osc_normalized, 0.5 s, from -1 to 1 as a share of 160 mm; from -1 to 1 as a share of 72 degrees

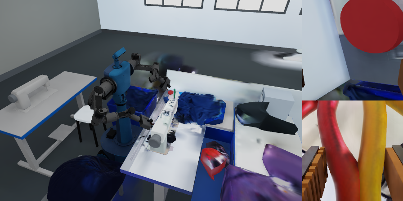R 440 -205 43, 71 40 -59, 50 -87 2, 27. L 398 392 106, 23 63 -74, -25 -70 -67, 46. Camera 870 -1473 1241, -28 78 -56, 94 34 0

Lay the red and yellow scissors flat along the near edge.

[-0.150, -0.101, 0.004, 0.000, -0.002, 0.134, 1.00, 0.000, 0.000, 0.000, 0.000, 0.000, 0.000, -0.38]
